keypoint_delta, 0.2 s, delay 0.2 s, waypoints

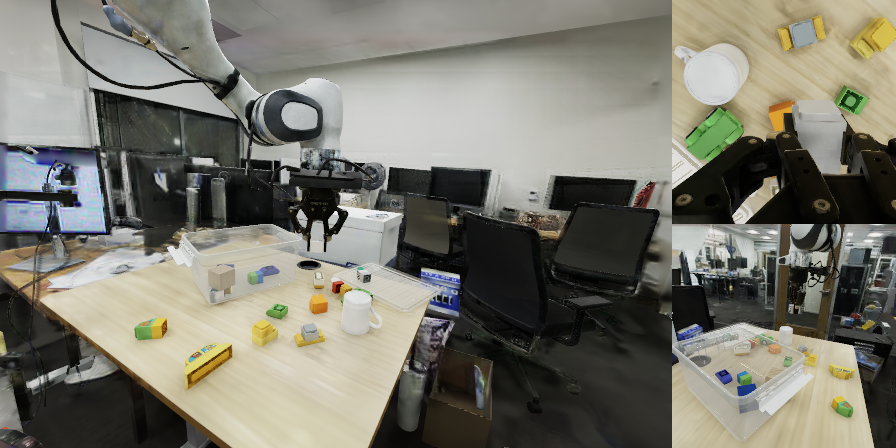R -33 195 594, 0 100 1, -100 1 -9, 32. Camera 403, 1 23 97, 100 -6 0

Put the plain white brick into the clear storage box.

R402500600466501495529500500
